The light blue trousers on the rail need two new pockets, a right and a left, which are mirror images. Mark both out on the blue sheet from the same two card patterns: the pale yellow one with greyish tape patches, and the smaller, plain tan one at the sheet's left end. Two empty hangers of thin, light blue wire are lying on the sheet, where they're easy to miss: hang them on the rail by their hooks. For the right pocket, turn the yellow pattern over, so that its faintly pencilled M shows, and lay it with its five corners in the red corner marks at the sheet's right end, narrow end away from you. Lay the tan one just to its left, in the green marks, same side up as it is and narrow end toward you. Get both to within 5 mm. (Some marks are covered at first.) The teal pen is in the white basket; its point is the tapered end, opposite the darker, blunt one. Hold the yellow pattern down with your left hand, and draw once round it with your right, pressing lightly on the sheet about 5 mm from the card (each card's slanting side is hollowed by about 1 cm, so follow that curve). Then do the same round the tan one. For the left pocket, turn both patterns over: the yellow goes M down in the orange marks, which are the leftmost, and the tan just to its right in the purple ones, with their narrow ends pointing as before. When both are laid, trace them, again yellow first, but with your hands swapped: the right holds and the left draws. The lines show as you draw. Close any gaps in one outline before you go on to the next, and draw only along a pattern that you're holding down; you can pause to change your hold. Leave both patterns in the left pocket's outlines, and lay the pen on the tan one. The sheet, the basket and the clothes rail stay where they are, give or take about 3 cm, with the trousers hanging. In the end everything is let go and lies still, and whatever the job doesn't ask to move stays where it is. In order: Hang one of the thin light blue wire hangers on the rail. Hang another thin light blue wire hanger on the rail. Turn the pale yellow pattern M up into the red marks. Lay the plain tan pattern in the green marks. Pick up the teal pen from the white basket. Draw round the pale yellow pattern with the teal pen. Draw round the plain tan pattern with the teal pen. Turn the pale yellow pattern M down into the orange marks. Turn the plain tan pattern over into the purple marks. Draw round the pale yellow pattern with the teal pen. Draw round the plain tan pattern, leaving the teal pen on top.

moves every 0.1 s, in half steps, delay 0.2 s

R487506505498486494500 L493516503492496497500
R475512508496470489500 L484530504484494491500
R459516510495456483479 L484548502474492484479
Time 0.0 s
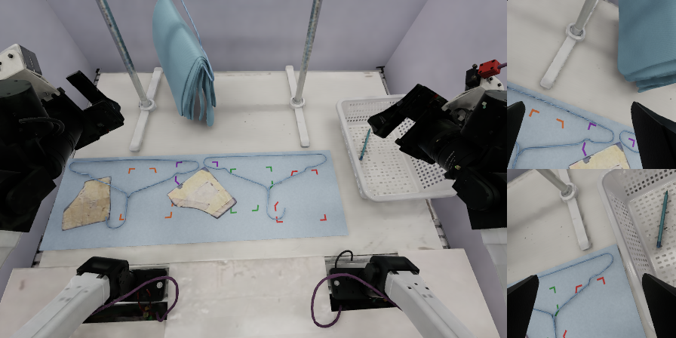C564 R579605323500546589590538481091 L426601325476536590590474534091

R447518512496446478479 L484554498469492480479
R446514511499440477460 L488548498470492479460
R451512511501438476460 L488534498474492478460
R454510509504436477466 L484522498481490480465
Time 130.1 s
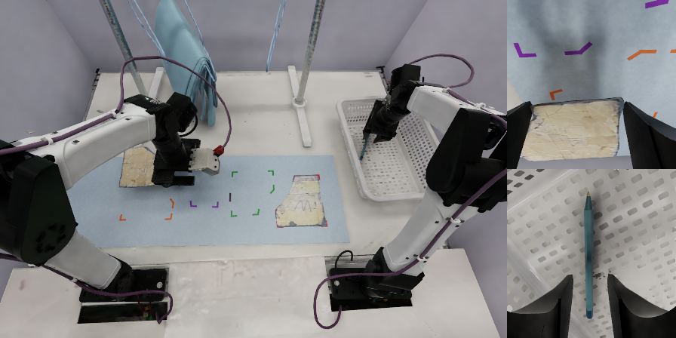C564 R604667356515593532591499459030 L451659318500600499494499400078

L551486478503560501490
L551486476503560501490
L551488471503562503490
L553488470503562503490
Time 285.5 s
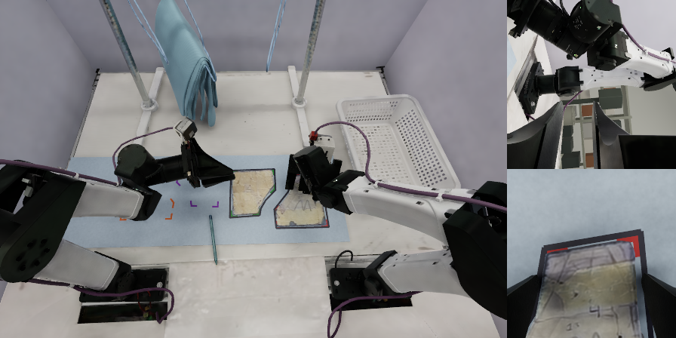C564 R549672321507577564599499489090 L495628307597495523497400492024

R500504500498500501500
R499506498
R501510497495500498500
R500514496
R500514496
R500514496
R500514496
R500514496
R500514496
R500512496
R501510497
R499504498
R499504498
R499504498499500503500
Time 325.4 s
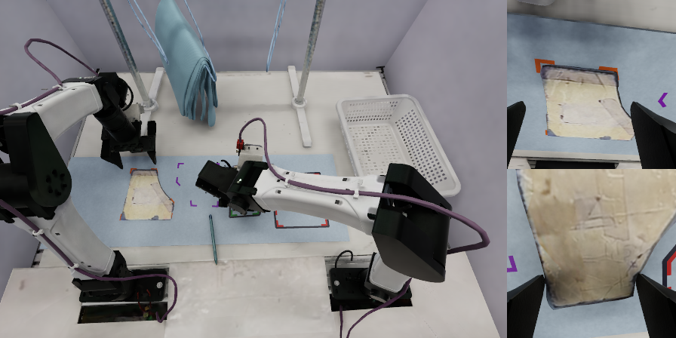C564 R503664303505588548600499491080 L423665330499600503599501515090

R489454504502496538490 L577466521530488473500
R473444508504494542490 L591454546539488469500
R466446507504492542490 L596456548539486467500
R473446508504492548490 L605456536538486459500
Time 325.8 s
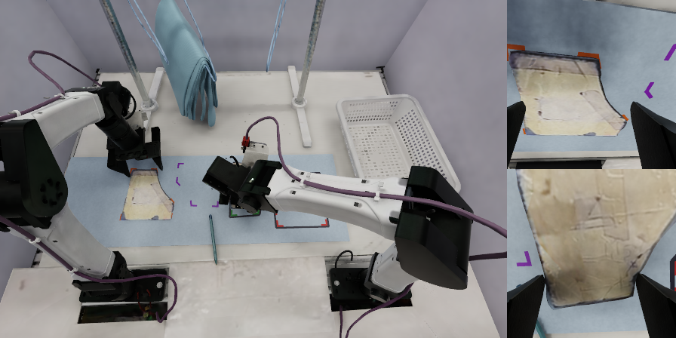C564 R502660303494587549599512491080 L430666326507600505598492519090

R480442508504492554490 L606454529540484454500
R483440511505494562490 L608450524541482447500
R478432515507494566490 L611444525544482444500
R471434518508492570490 L609440532545484439500
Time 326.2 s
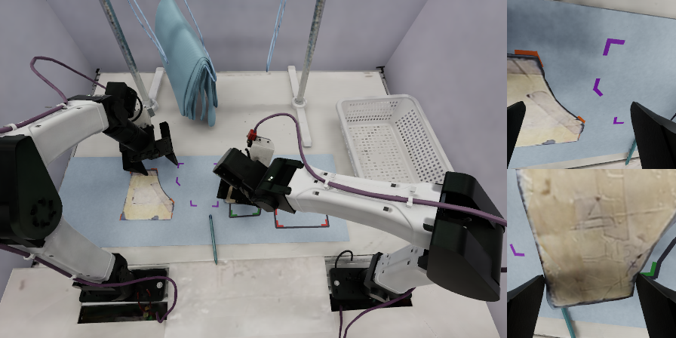C564 R499656304479585549596528492080 L441663327519597516595478523090

R467436520509492572490 L608440535546486437500
R468440521509492572490 L604438534543490436500
R466436522508492574490 L603436532543492436500
R466432522507492577490 L600430529543494434500
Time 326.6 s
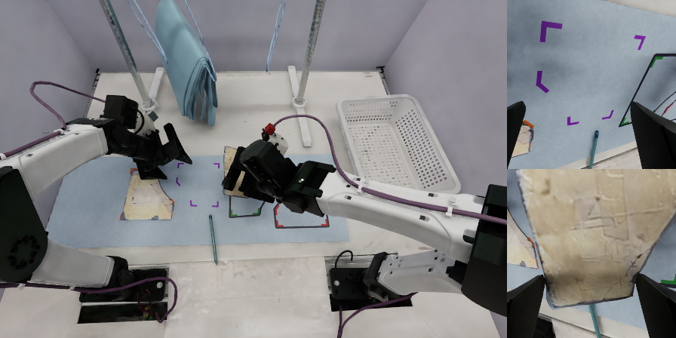C564 R498650308456574551583555493080 L455661325540586532583451527090

R469428521508492579490 L598424524544496431500
R476426516508490579490 L591418513540500428500
R482422514508488581490 L587412507540504428500
R488420509506486581490 L580402496538508427500
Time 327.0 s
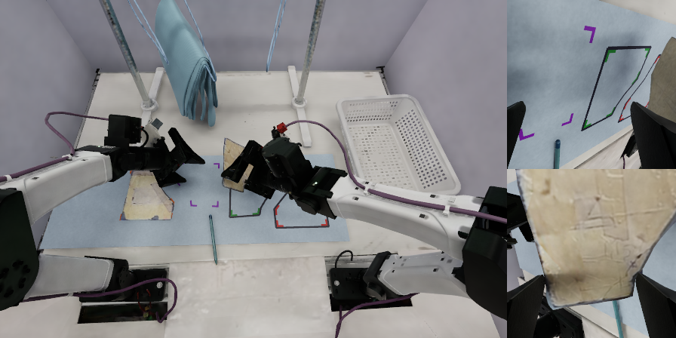C564 R496648311440562551568573492080 L465660323555572542568432527090

R494422502506486579490 L575396488538512427500
R503430492503482574490 L564386477536516428500
R512436482502480570490 L557380469535518430500
R524432473501478568490 L547372460532520434500
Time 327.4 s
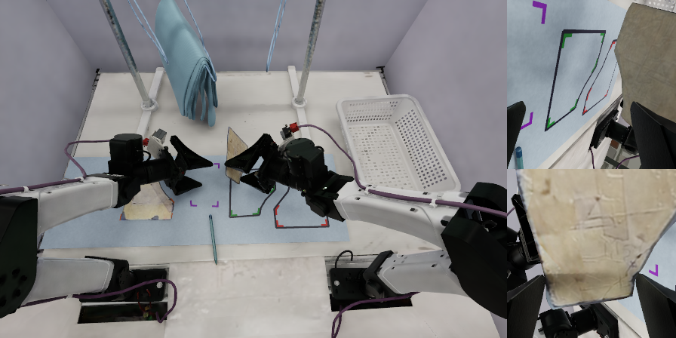C564 R496643315422538551539592491080 L475656319574547548541412523090

R532428466502476566490 L540372450529522437500
R534450465499482552490 L533372442527524442500
R533474470498486538490 L525374434524526447500
R510482472499490524490 L533410459521516466500
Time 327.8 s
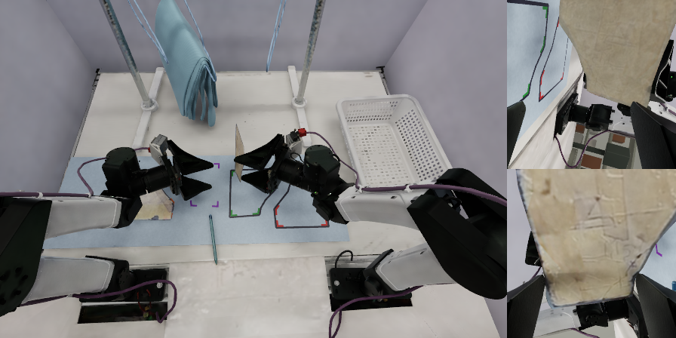C564 R499639315413518547514598487080 L480646313585522548516403517090

R492480475502490516490 L541446484516506481500
R487476477505492513490 L537468501514502492500
R490476480506492510490 L535480506511500496500
R493478483508494510490 L533476506514500497500
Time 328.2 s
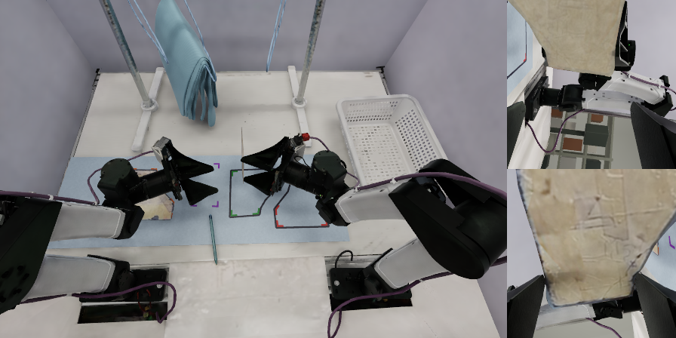C564 R501639315411512545505598483080 L484638306590508542502401515090

R497478486507494508490 L538474502514504497500
R497478488507496508490 L532472505516504496500
R499480486507494508490 L526468511515500494500
R499480487507496506490 L524466516517498493500
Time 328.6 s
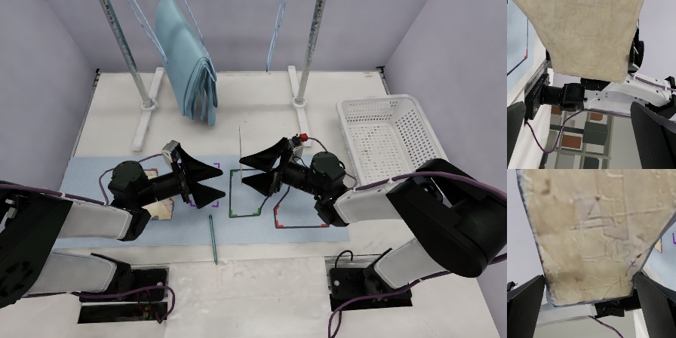C564 R501639314411511544504598483080 L489639305591510541503401517090

R500486489506496504490 L528462517519500493500
R501494491 L529460519519500493500
R501498491 L529458519520500492500
R502500493 L526456518520500492500
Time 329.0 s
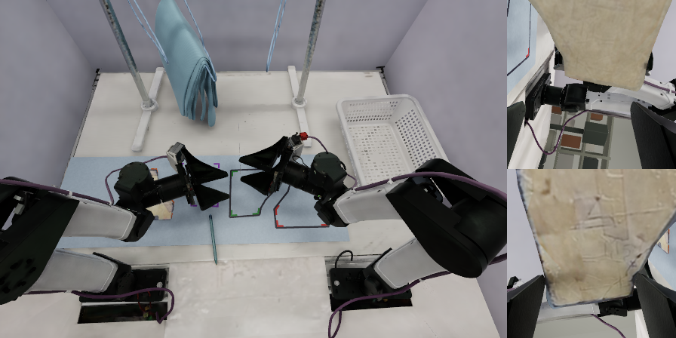C564 R500637314410508544501599485080 L491641305591511540504402518090

R502502495 L521458515520500492500
R503502497 L515456516520500492500
L512458515518500491500
L512458515518500491500
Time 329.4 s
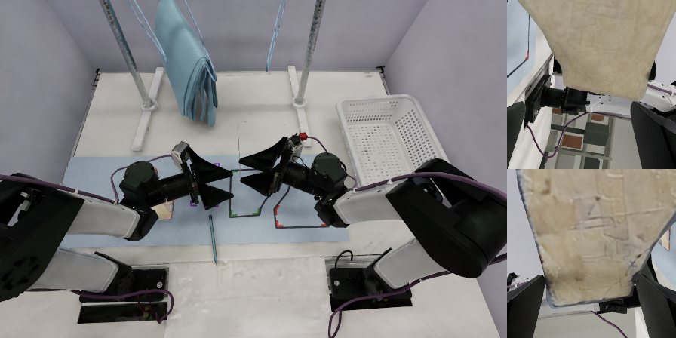C564 R500637313410507542501599486080 L494641305591511540504402518090

L511458513518500491500
L511456513520500492500
L509460512519500493500
L505470507515500494500
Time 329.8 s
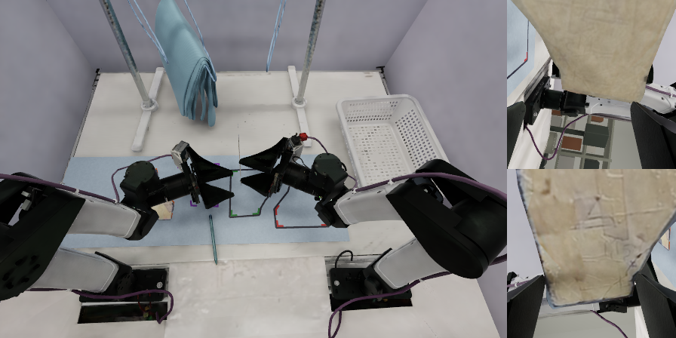C564 R500636312410507542501599486080 L494640306591510541504401517090

R501504502 L503480501509500496500
R501504502 L502488499
R501504502 L500494500
hold
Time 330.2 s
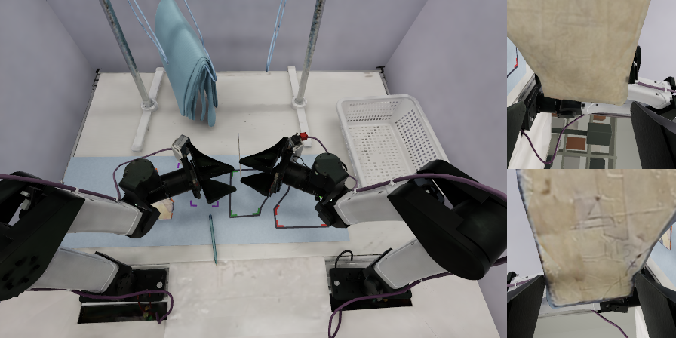C564 R500636312410507542501599486080 L495636307591505541501401510090

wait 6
L506502504
L512500508500496500500
L515500511500494500500
L516504509
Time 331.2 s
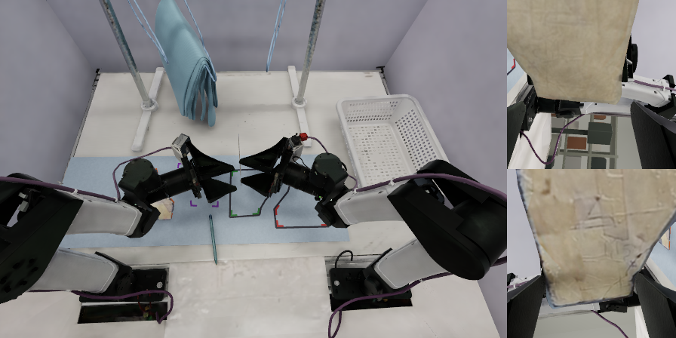C564 R500636312410507542501599486080 L495635307591504541500400508090

L514508503
L514512499496500501500
L517514493
L514514492
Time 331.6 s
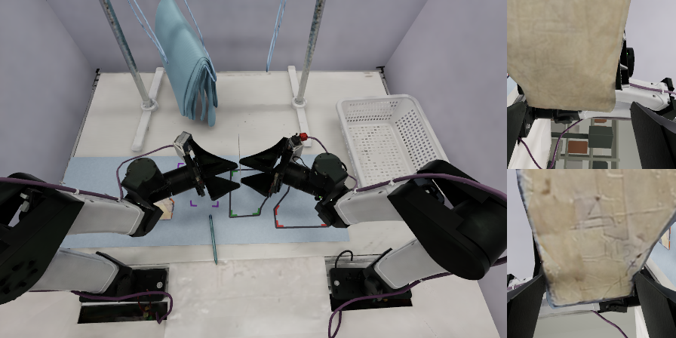C564 R500636312410507542501599486080 L497633308590503543500400507091

L511512496
L506512498
L504512499
L504512499
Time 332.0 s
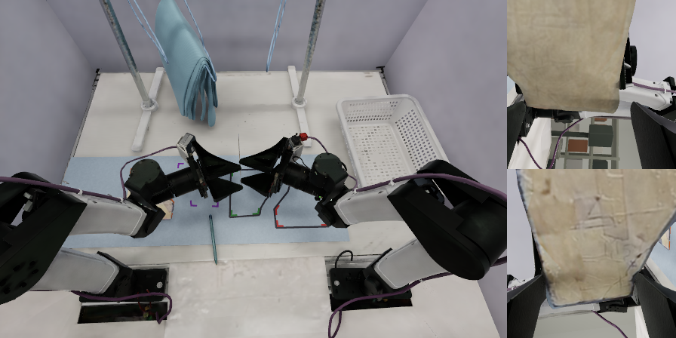C564 R500636312410507542501599486080 L499634307591503542500400507091

L504512499
L504510499
L502506499
hold
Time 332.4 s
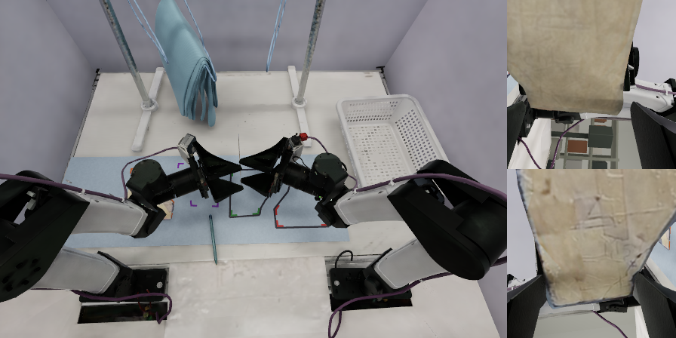C564 R500636312410507542501599486080 L500635307591504542501400508091

hold
hold
L499500498500502500460
L499500498500502500460
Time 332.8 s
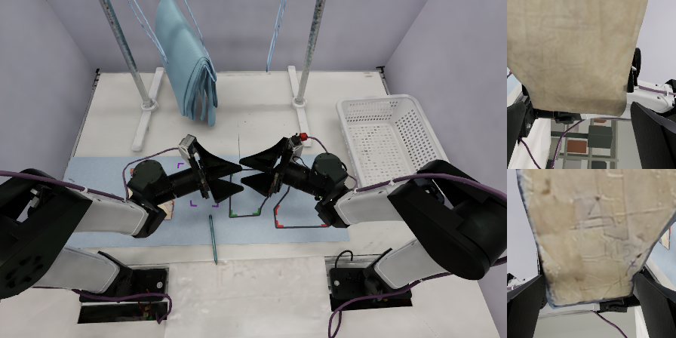C564 R500636312410507542501599486080 L500635307591504542501400509091

L499500498498502501460
L498502501499500503460
L498502501499500503460
L498502501499500503460
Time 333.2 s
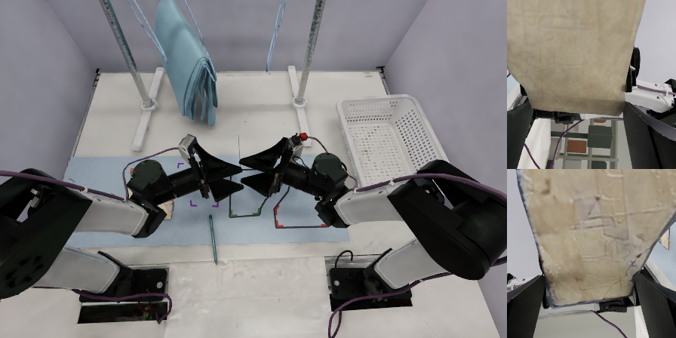C564 R500637312410507542501599486080 L500635307591504542500400508077

hold
hold
hold
hold
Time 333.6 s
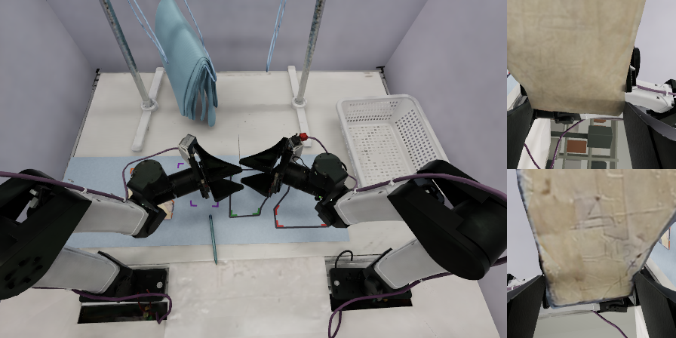C564 R500637312410507542501599485080 L500635307591504542500400509077

hold
hold
hold
R500500500502500499514
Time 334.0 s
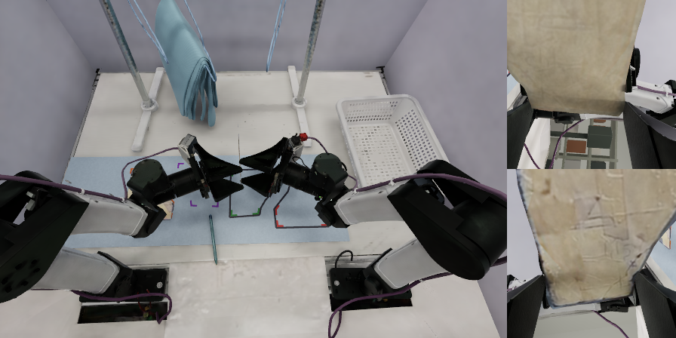C564 R500636312410507542501599485080 L500635307590505542501400509077

R500500500502500499512
R500500500500500500511
L501496497
L502492499
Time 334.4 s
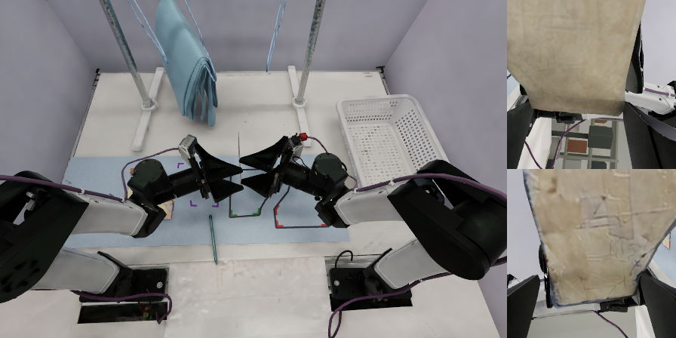C564 R500636312410507542501599486090 L500636307590506542502401510077

L502492499
L500494500
R529502502 L494492500
R556502506 L487494499
R561500508502500499500 L486498501506498504490
R555492508506500500500 L487502505508496510490
R529486502514494497500 L487534505508494525490
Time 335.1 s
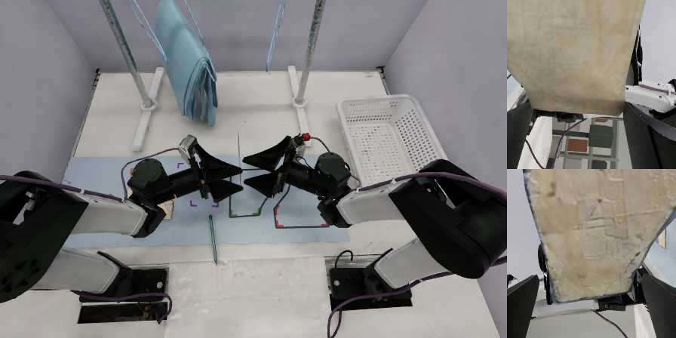C564 R504638313410508543502599484090 L499636307591506542502401510077

R514494499515492494500 L487570510504490537490
R510500498512494493500 L487582511500490539490
R507500506512496491500 L486576514501488547490
R505498513512498491500 L485560512504488552490
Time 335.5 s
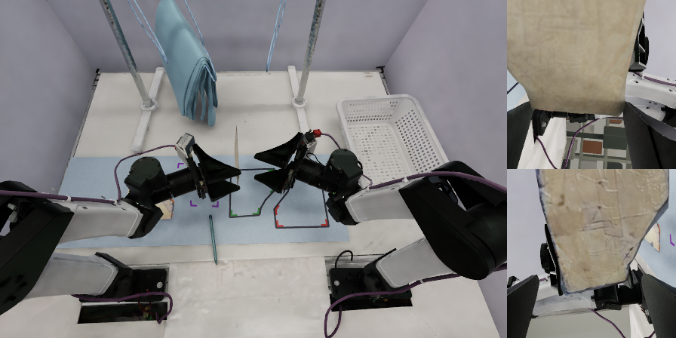C564 R509637315410507543503599489090 L498638307589512543511401504077

R504498520513500490500 L483546511508488557490
R502492527516502492500 L481542507507490562490
R500492528516502492500 L474556500501490568490
R500494528515502490500 L466566496495488573490
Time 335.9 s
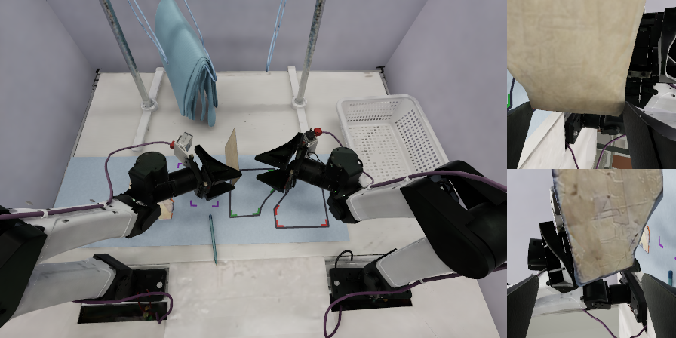C564 R510639316410509543507599493090 L496643309583526549530405500077

R498498529513502489500 L460564490493488574490
R499500530513504489500 L453556489491488575490
R499500530511504489500 L445552485491490575490
R502500532512504491500 L438548484489490575490
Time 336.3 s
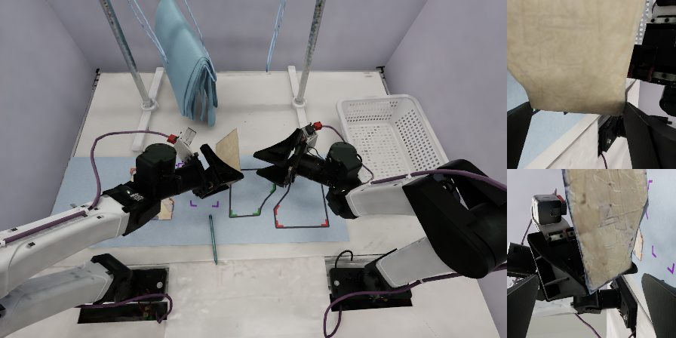C564 R509638319411510544511599500090 L494646310571547552556417499077

R502502532511504489500 L434548479488492573490
R502502533511506489500 L428546477486492574490
R500506532509506490500 L426548476484492573490
R502508532509506490500 L426550476482492574490
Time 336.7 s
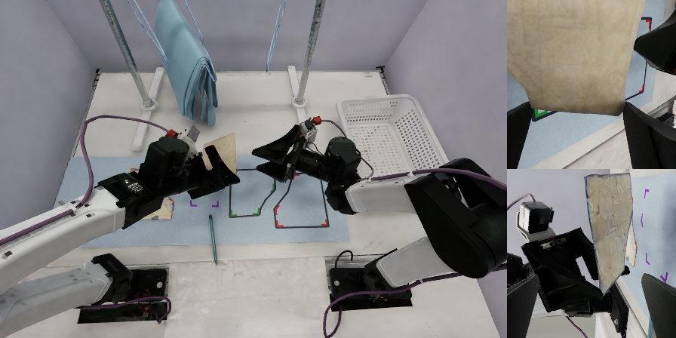C564 R509638321411511544515599506090 L489649309553566553577437502077

R502510532509506490500 L426560476480492575490
R502512533508506488500 L425566474477494573490
R501510534506506489500 L425568474477494572490
R500506532507506491500 L426564476477494567490
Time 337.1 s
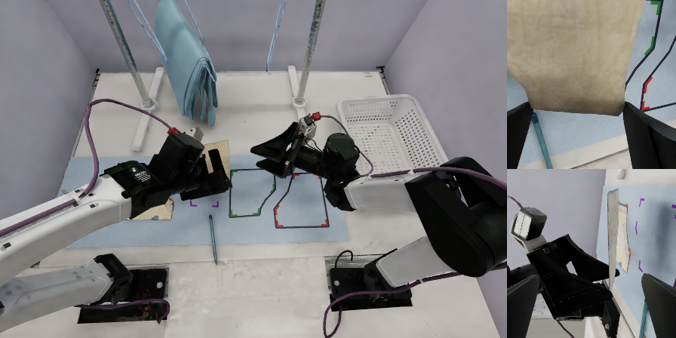C564 R509638323411511545518598510090 L484653307534580550591458506077

R500506528503504492500 L441548480484496552490
R501510525503504492500 L455544483488498541490
R501512525503504492500 L467540487491498532490
R501512525503504492500 L475538491491500527490
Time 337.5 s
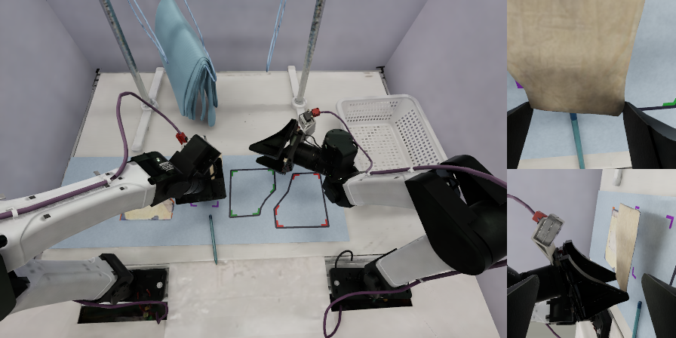C564 R508638326412512546521597515090 L476662305508591540599486510077

R502510521502504493500 L480536493494500522490
R504506520500504496500 L481530495497500519490
R505506517499504496500 L484526498500498515490
R505504517 L486526497501498513490
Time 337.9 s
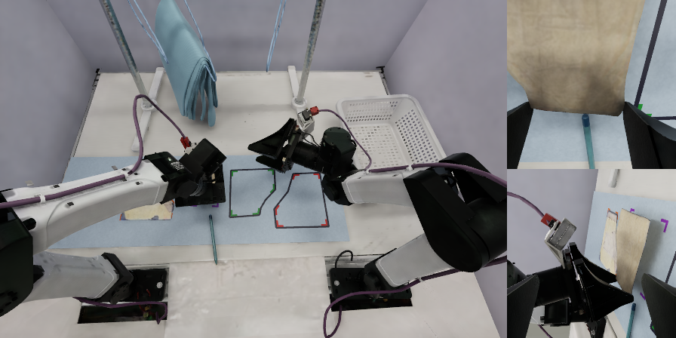C564 R508639327412514546523596517090 L474667303501593535599495510077

R502502516 L486528497503498512490
R503502514 L485530495503498512490
R501504508 L482532492501498513490
R501506504 L478530487499498513490
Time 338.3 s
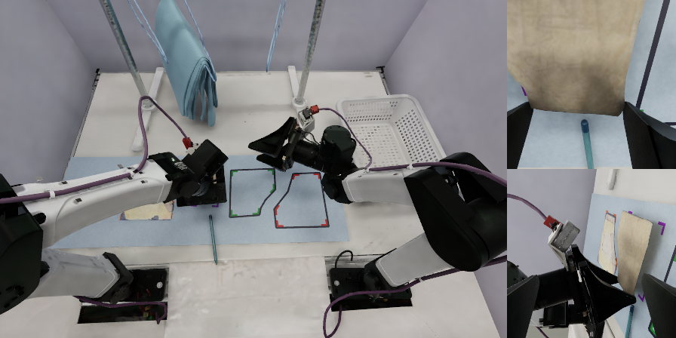C564 R508639328413514547524596517090 L475669304501593536599495510077

L475526486497498514490
L475522486497498514490
L475522486497498514490
L475522486497498514490
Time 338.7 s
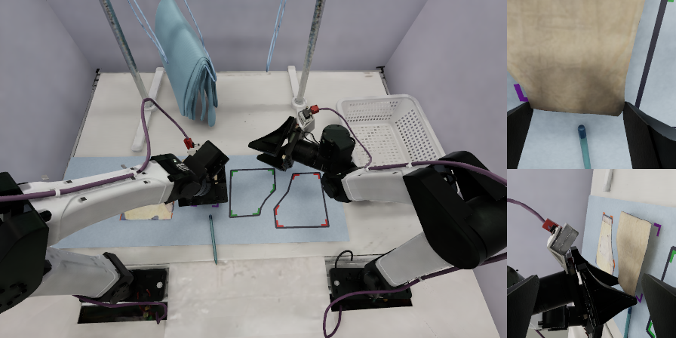C564 R508640329413516547525596515090 L476670305502593537599494510077

L478520487498498512490
L483514490499498509490
L491504495
hold
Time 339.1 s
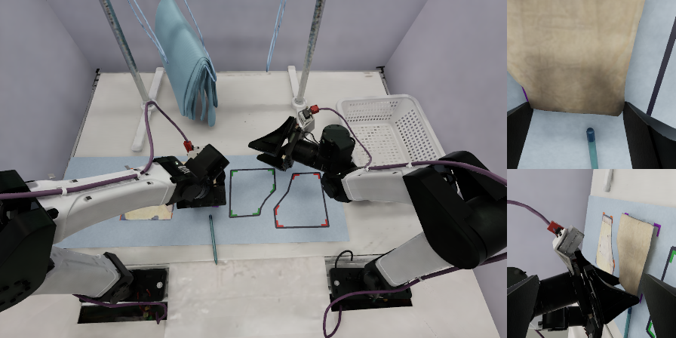C564 R508640329413516547525596515090 L474672304498593536599498510077

hold
hold
hold
L502500499497498499515
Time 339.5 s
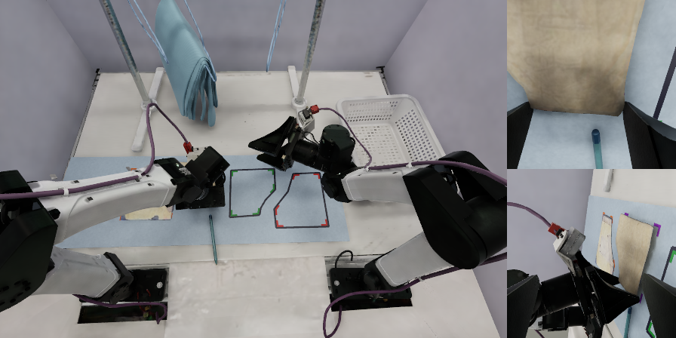C564 R508640329413516547525596515090 L472673303495593536600501510077

L502500499497500499515
L500500500497500499514
hold
hold
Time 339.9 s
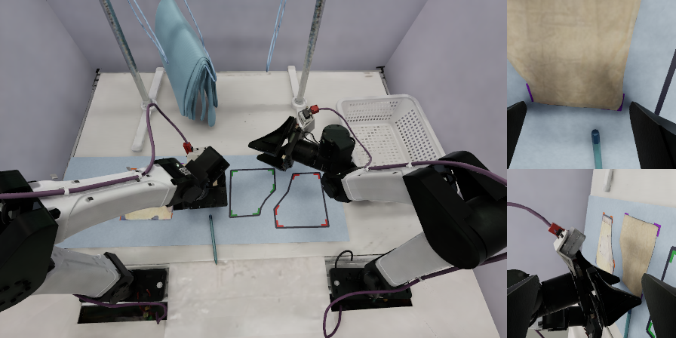C564 R508640329413516547525596515090 L472673303495593536599501511089

hold
hold
L509486505504502494500
L515474511511502489500
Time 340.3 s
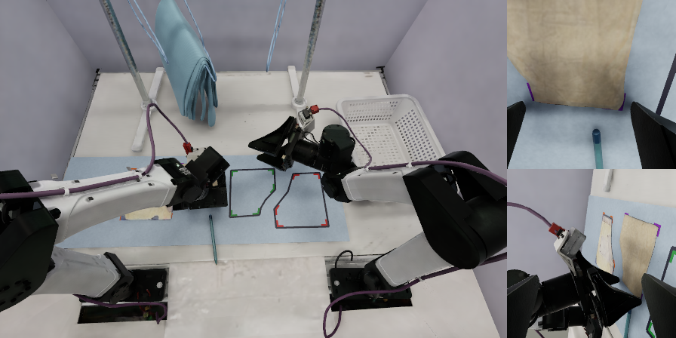C564 R508640329413516547525596515090 L472673303495593536599501511091

L509450507506502493500
L503428501500500500500
L500436500
L500456500
